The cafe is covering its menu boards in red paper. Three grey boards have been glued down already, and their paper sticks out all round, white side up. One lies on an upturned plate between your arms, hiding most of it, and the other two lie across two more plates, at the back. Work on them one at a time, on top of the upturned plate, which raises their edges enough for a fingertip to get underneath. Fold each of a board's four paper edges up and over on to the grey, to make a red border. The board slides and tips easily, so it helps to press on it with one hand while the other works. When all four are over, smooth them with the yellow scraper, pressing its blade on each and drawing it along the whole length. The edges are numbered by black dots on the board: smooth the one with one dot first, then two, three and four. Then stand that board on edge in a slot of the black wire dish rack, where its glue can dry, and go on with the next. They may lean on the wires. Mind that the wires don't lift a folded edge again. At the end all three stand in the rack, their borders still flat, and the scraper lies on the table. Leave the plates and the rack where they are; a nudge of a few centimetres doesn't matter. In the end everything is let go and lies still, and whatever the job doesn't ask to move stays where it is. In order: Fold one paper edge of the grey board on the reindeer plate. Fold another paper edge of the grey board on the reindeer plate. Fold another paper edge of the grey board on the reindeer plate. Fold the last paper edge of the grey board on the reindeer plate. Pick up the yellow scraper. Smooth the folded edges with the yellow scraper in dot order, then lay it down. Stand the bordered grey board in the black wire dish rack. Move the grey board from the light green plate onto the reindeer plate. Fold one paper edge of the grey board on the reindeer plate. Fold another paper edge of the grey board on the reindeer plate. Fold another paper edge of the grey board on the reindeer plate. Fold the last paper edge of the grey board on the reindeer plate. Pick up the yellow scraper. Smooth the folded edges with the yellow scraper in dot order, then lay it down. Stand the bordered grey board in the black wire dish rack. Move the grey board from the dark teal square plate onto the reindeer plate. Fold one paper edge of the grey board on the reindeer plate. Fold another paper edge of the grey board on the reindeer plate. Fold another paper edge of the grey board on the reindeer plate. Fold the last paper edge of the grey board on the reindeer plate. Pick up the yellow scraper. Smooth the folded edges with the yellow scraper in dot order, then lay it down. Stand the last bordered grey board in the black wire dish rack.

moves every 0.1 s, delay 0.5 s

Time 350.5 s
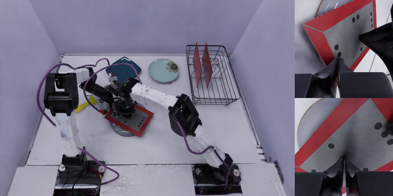C558 R478706352472595488470503595000 L461705366583554486541424449000

R502472501 L488474509511502509500
R502467501 L485480509512502511500
R504465500503501500500 L477487512514503517500
R507470498505501499500 L470494514514504521500
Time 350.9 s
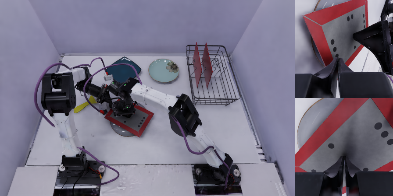C558 R478706352472595488470503595000 L460701365586550486540420456000

R508480497511501499500 L465499516515504525500
R506479499518502501500 L461500517517504526500
R502477500523502504500 L462500518518505526500
R493471507526502509500 L465499520518504524500
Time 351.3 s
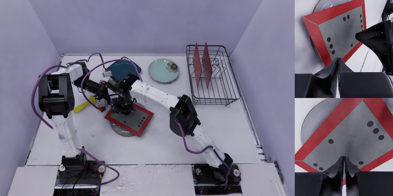C558 R476698354470595490470501595000 L457695367582556489544426450000

R488472514526503511500 L469499520517504521500
R490478516520504509500 L477498518514504516500
R492482516517505508500 L479497517513503514500
R494484513515505507500 L481496516512504512500
